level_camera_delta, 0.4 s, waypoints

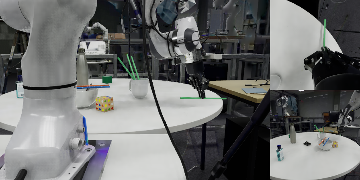R 295 214 967, 30 95 11, 35 0 -94, 8. Camera 262, 0 19 98, 100 0 0

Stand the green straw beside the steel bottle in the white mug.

R375390563486517549501
